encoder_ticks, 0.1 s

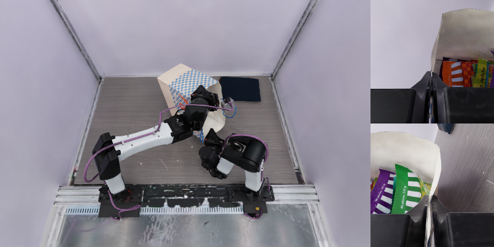R joints 58 108 19 73 81 87, 291 -139 95, 92 -38 -5, -17 -28 -95, 5. L joints -63 101 87 9 -41 67, 354 -73 357, 93 -36 -7, -18 -29 -94, 3. Camera -165 -12 972, 50 1 -87, 0 -100 -2
2711,3277,2259,2878,2966,3042,5,1337,3197,3033,2147,1577,2812,3

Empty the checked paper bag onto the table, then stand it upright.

2718,3349,2241,2981,2964,3032,2,1318,3184,2975,2203,1567,2847,0
